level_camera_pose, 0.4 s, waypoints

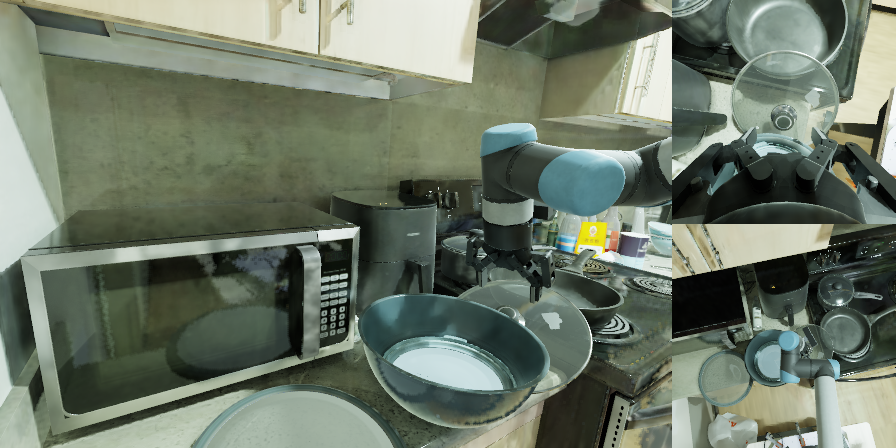R 330 238 576, 24 95 21, 66 0 -75, 85. Camera 407, 1 21 98, 100 -3 0
R583560394524595521566500425085

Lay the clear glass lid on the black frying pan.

R585574397531592523561500420085
